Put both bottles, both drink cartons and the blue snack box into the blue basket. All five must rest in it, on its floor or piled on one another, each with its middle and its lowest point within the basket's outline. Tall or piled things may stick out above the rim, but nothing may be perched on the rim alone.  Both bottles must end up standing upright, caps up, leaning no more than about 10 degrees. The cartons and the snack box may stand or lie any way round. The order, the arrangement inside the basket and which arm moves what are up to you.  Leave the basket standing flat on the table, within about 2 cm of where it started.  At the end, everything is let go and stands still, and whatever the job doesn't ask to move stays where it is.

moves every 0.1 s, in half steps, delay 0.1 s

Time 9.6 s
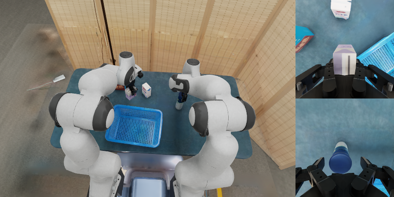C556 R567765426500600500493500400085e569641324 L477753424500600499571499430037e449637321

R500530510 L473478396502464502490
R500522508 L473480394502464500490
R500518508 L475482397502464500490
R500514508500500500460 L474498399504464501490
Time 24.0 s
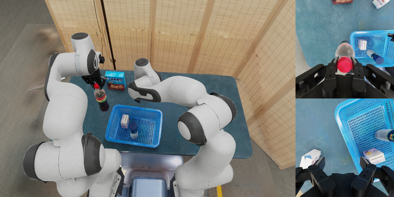C556 R498753419500600503445502417082e556643324 L439706399501600496598499483029e447637282

R506544608494526501500 L571454406510494502490
R507544606494526501500 L569458406510492502490
R509546604494526499500 L569466404508492502490
R509546604492526498500 L567474406508492502490
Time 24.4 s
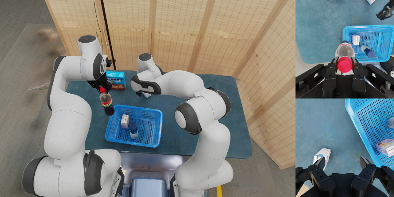C556 R501757433499600504434502425082e556649335 L449702389500600496599499483029e448640272

R509546602492526498500 L567480406510494502490
R509546602491526496500 L559502412510494502490
R509546602491524496500 L554522417510494500490
R507548602491524496500 L549538422510492500490
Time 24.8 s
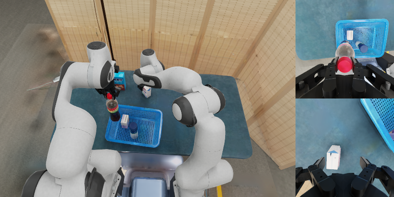C556 R505761447498600503424501435082e555656345 L459703378500600496598499482029e449645263

R499540575493516496500 L533558439508492500490
R492532547493510496500 L519572457510494500490
R487522522493504494500 L510576473512494500490
R488514508493500494500 L506556483512494500490
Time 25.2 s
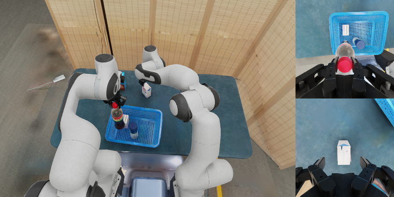C556 R506765456498600503420500441082e554663351 L464714372500600494598499483029e449648257

R489510502493500494500 L502546488512494500490
R494510501493500494500 L504534493515494499490
R495512503495500495500 L503528495515494499490
R497510505 L503524495515494499490
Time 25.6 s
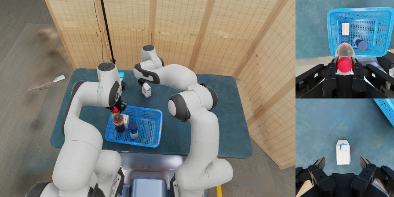C556 R505765456500600501420500441082e553665352 L464723371500600494599499483029e449649256

R499506506 L503518495512494500490
L503512495512494500490
L505508497512494500490
R502496498 L505504497512494500490
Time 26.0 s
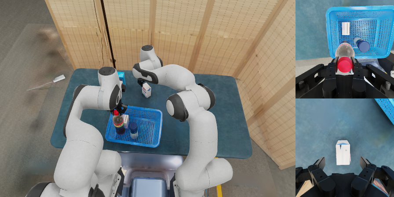C556 R505767457501600500419501441082e551666353 L464727370500600494599499483029e449649256

R501496496 L505504497512496500490
R501498494 L505504497513496499490
R501498494 L506500499513496499490
R501498494 L506494499513496499490
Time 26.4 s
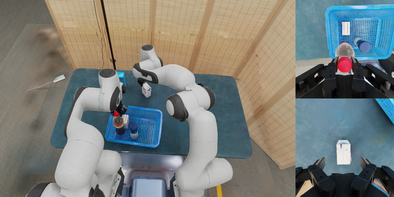C556 R505767457501600500419501441082e551666354 L464730370500600495599499484029e449649256

R501498494 L506488499512496500490
R501498494 L506486499512496500490
R501498494 L504484499512496500490
R501498494 L504484499512496500490
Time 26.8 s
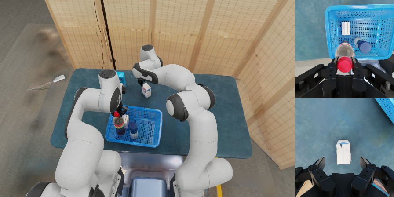C556 R505767457501600500419501441082e551666353 L464730370500600495599500484029e449649255

R501498494 L502486498510496500490
R501498494 L501490496508496500490
R501498496 L498494498
R501496496 L496498499
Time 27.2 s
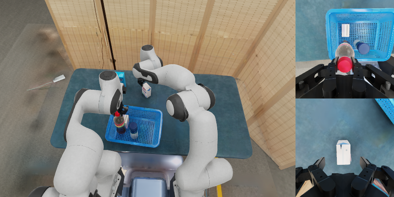C556 R505767457501600500419501441082e551666353 L465728370500600500599500486029e448651252

hold
hold
hold
hold
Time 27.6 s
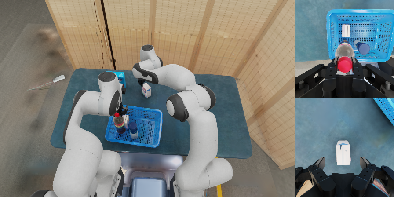C556 R505766456501600500420501441082e552666353 L464728370500600501599500486029e448652251

hold
hold
hold
hold
hold
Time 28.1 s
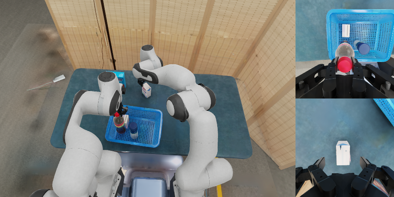C556 R505766456501600500420501441082e552666353 L464729370500600500599500486029e448652251

hold
L500496502
L500496502
L500496502
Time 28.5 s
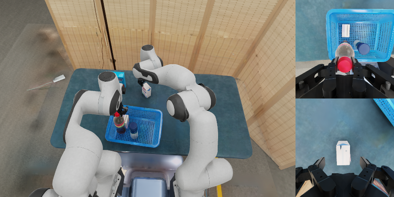C556 R505766456501600500419501441082e552666353 L464729370500600500599500486029e447652252

hold
hold
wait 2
R497532504 L502518500
R497562505 L503536505
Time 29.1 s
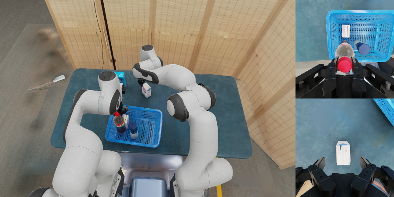C556 R505766456501600500420501441082e552666353 L464729370500600500599500486029e447651253

R497564505 L503538505
R498582508 L505562505
R500590510 L505582505
R502580511 L505584503
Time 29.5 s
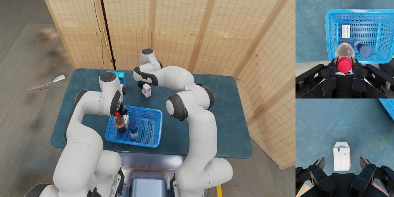C556 R504776456500600499420499441082e551669355 L464734372500600500599500485029e447649255

R502570511 L506580499
R504548511 L507560497
R501530513 L509544498
R503516513503498496460 L509528498
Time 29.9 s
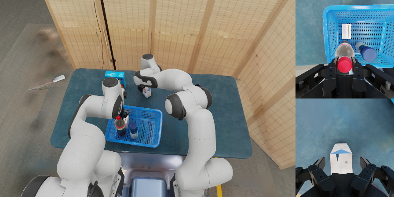C556 R504785455499600499419498441082e551672358 L464744372499600499599501485029e447647259

R501508513503498496460 L509520496
R503506513503498496460 L505514487
R503506513503498496460 L502510480
R503506513503498496460 L502508480
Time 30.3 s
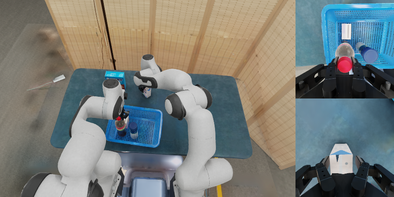C556 R504785456499600499420498440053e551673358 L464745372499600498599501485029e447646260

R501506513503498496460 L502506482
R498506510503500496460 L501504484503498496524
R496506507502500498462 L503504486503498496524
R497504505502500498463 L503504486503498496524
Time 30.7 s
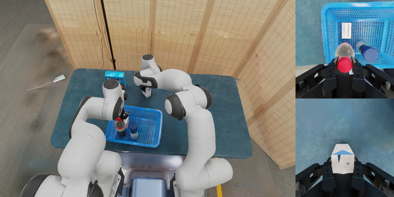C556 R505785456500600499420499440037e551673358 L464745372499600499599501485036e447647259

R497504505502500498463 L501506486502498498517
R497504505 L497510485500500500509
R497504505 L496512489
R497504505 L497510493
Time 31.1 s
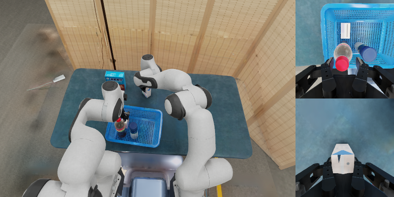C556 R505785456500600500420500439037e551673358 L465746370500600501599500486053e447648256

R497504505 L498506498
R499504506
R499504504
R499504504 L499498504
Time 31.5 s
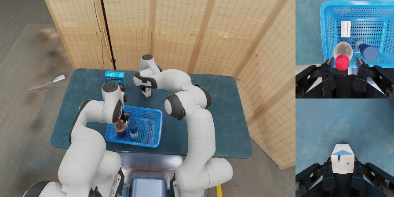C556 R505785456500600500420500439037e550673358 L465746369500600500599500486053e447649255

R499504504 L499498504
R499488504 L499498504
R499474504 L499498504
R499460504 L499498504
R498448502 L499498504
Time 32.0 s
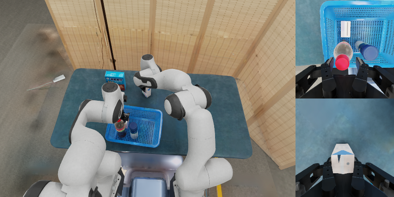C556 R505784457500600501420501439037e550673358 L465746369500600500599500485053e448649255

R498444498 L501498504e514498503
R500442490 Le514498503
R503444484
R506444479494502499490
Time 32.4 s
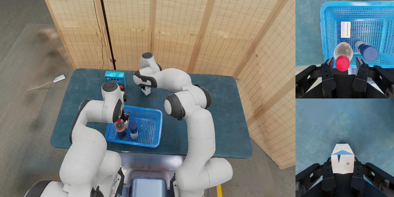C556 R504781460499600503420501440037e550673358 L464746370500600500599500486053e449649256

R507444477492502498490
R507444475492502498490
R505444475492502498490
R506450473492502498490
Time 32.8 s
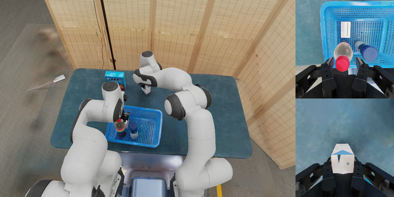C556 R504778460500600504420502440037e550672357 L465746370500600500599500485053e449648256

R506456473492502498490
R504462472492502498490
R504464472492502498490
R504464472492502498490
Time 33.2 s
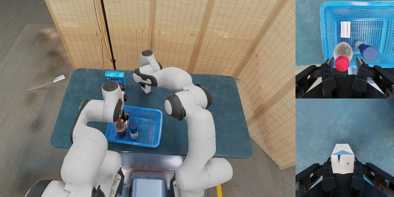C556 R504777460500600503420502440037e550671356 L465746370500600499599500485053e449648256

R503466474492502500490
R502476480
R499488484
R500502490
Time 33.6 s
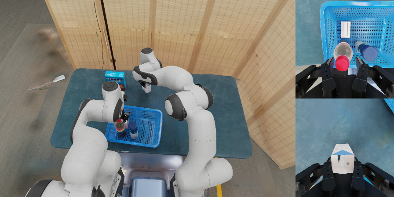C556 R504772458501600501420501440037e551669355 L465746370500600499599500485053e449648256

R500510492
R501510496
R502506500
R501502504
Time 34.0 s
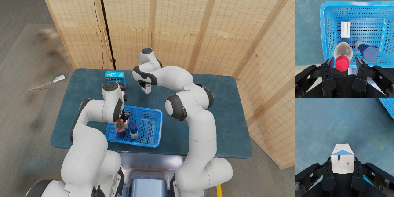C556 R504773456501600499420500441037e551668355 L465746370500600499599500485053e449648256

R501500506
R499500506
R499500506
R497500505
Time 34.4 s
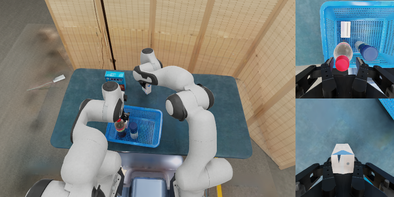C556 R505773456500600499419500441037e551668355 L465746370500600499599500485053e449649256

R497500505
R497500505
R499500504
hold
hold
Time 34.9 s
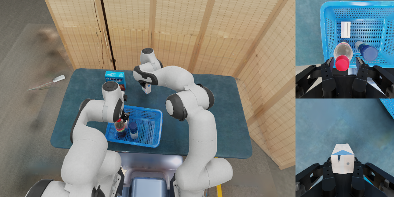C556 R504773457500600500420500440037e551668355 L465746370500600500599500485053e449649256

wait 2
R500492490500496500490
R500484480500494500490
R501464457500488500490
R503444435500486498490
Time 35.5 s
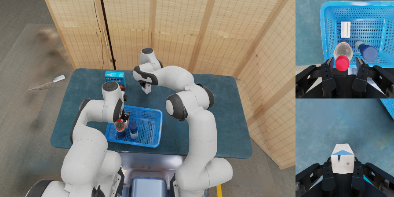C556 R504772456500600500422500438037e551666353 L465746370500600500599500485053e449649256

R507430420500482498490
R509436426500486498490
R510436420500486498490
R513438417500484500490
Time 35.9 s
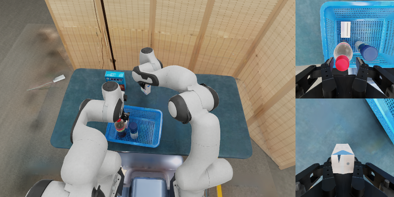C556 R503763447500600500427500432037e553658347 L465746370500600500599500485053e449649256

R514438411500482500490
R514450423500486500490
R515450419500484498490
R514452413500482498490
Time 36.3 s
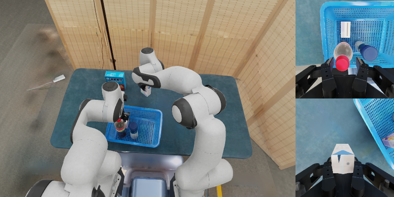C556 R504755437500600500433500426037e555650337 L465746370500600500599500485053e450649256

R511452406500480498490 Le511504496
R513454399502478498490 L498492500500500500532e512508492
R514456395502478498490 L498480500500500500532
R516460393502478500490 L498470500502500500529
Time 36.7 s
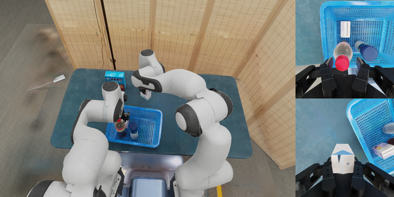C556 R504749425500600499442499419037e556644327 L464746370500600499599500486064e451649255

R517470391502478500490 L499450506502504500521
R517480391502476498490 L500438512502506500512
R517486391502476498490 L499428516500510500500
R517498391504476499490 L492432539500518500500
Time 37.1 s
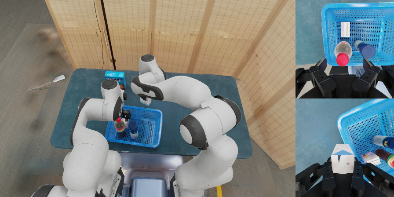C556 R504746410500600499452499412037e558638314 L465739370500600500599500483085e451650254

R514506393504476499490 L483438560500528502500
R514512395504476499490 L478444575498532502500
R511522398504476501490 L477470589496536501500
R508528402504478501490 L477492599494536501500
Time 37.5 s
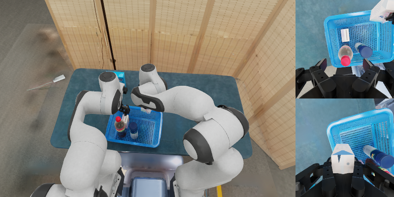C556 R505749395500600499464499407037e559636303 L463730377500600503595501469085e451648258

R508534404504478501490 L476512607493538503500
R507542409504478501490 L476524616493538503500
R505548415504480501490 L477530620495538503500
R505552419504480501490 L477530620496538501500
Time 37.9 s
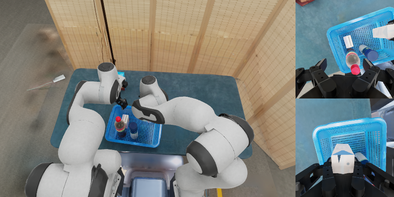C556 R506756382500600499474499403037e559635295 L461731389500600501587500451085e450641272

R503560429504482501490 L477530620496538501500
R501568439502484500490 L475530621498538502500
R499572447502486500490 L475532621498538502500
R496572460502490500490 L475534621499538504500
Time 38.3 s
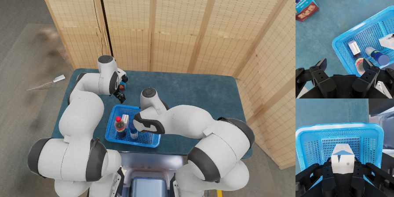C556 R508766372501600500482500402037e559635293 L458734403501600501576499435085e449636289

R491572474500492502490 L474534623499538504500
R489570483 L475536621499538504500
R487560493 L475536621499538504500
R488552500 L474538623499538504500
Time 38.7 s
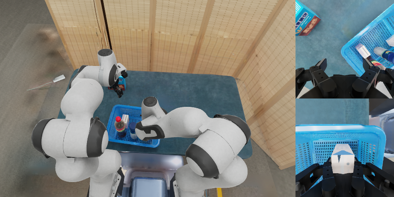C556 R508776368500600500485500401037e558635297 L456737417501600500562499422085e447634304

R487544503 L473538621499538504500
R489534506 L472540623499538504500
R491528506 L472542623499538504500
R492522507 L472542623501538504500
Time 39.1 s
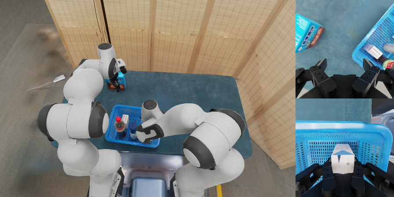C556 R507781367499600500486499401037e556636303 L453740430502600500546499411085e446636318

R494518509 L472542623501538504500
R496514509 L472544625501538504500
R496512509 L473544621501536504500
R496510509502502498528 L470544623501538506500
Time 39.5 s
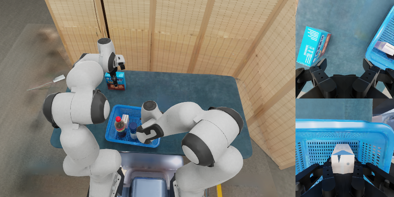C556 R507782367499600499487499401037e556636305 L451743445503600501528500404085e444640332

R496508509502502498528 L471546621499538506500
R496508507502502498528 L472546617499538506500
R497508505500502498521 L472546617497538505500
R497508504498500498513 L472546617497538505500
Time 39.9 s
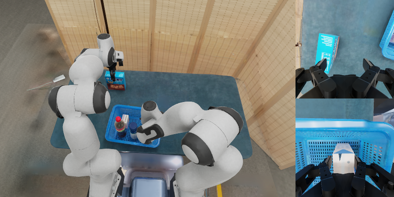C556 R507782368499600501486501401060e556636305 L448747459503600501509501400085e442646344

R497508504498500500505 L474546615496538507500
R497486505 L480540588496526507500
R495462505 L487534561497516505500
R502432502 L492528537497508505500
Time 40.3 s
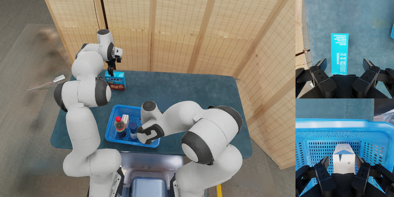C556 R507782369499600501486501401065e556636304 L445750471502600501494501400085e441652354

R509406498 L494522521499504506500
R516386493 L493520515499502506500
R515396487 L493520513499500506500
R524398483498496500520 L494520511
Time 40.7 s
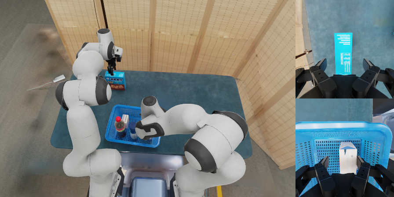C556 R508771371500600501484501401065e558635296 L445750472502600501492501400085e441655356

R535402479498496500520 L496516507
R544400476496496501517 L499510506
R535416477495496503509
R544422476495496503500
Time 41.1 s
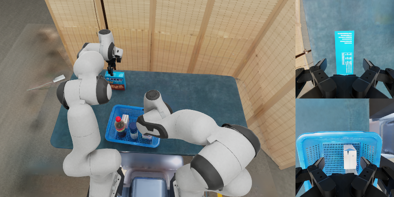C556 R514760373502600502484503401085e562635285 L444753474500600500491500400085e441656358

R552428474495496503500 L502494498
R565428475495496505500 L501496496
R574428477495496505500 L501498494
R581430476495496505500 L501498494
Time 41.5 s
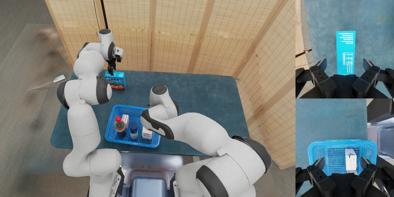C556 R523751374501600502484502401085e566636276 L444753474500600500493500400085e441656358

R579436476497494504500 L501498494
R559452471498494502500 L501498494
R551460472498494502500 L499498494
R543466470498492502500 L499498496
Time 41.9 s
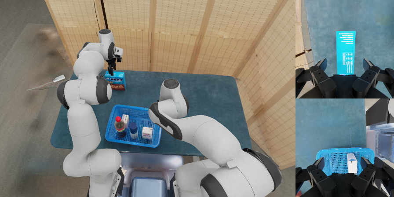C556 R532743375500600502483502402085e568637269 L445753474500600500493500400085e441656358

R541470472496492501500 L499498496
R538472473496492501500 L499498496
R532474474496494499500 L499498496
R526476473498494500500 L499498496
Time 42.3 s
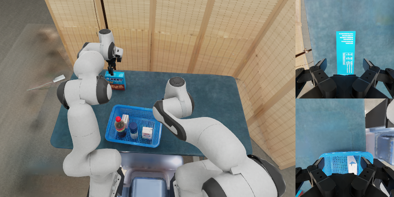C556 R538740375500600502483502401085e569638265 L445753474500600500493500400085e441656358

R522478474498494502500 L499500496
R520478473496492501500
R520480473496492501500
R518480473496492501500
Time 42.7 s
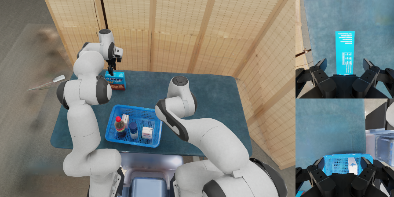C556 R541739375500600502483502401085e570639264 L445752473500600500493500400085e441656358

R512482474496494501500
R507484475496494501500
R503486474496494501500
R501488474496492501500
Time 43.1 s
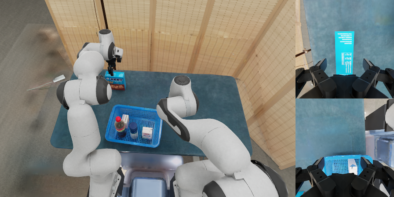C556 R542738375501600502483502401085e570639263 L445752473500600500493500400085e441656358

R501488476496492501500
R501488476496492501500
R500488480
R499492485
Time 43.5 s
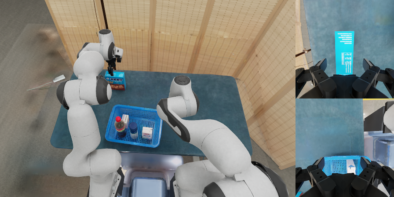C556 R543737373501600500486500401085e570639262 L444752473500600500493500400085e441656358

R498496491
R497502495
R496506497
R495508497
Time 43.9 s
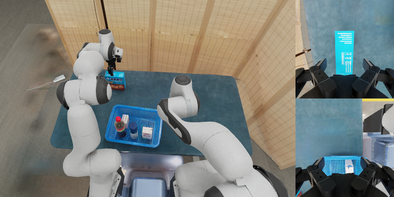C556 R543736372501600500487501401085e570640260 L444752473500600500493500400085e441656358

R494506499
R496504501
R495502503
R497500504
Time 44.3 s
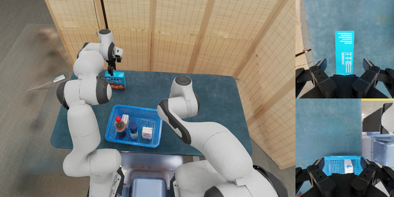C556 R543736371500600500486500401085e570640260 L444752473500600500493500400085e441656358

R497500504
R497500504
R499500504
R499500504
R499500504
R499500504
R499500504
R526500503 L502530500
R553500503 L504560501
R557500502 L504564501
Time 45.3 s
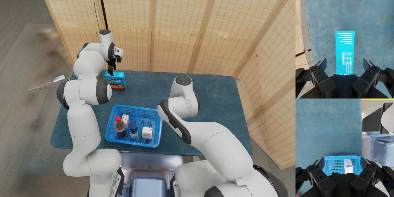C556 R544736372499600500487499401085e570640260 L445754473500600501493501400085e441656358

R547500500 L504580503
R531500496 L501590506
R520500494503500495500 L500580508
R516500493503500495500 L500568508
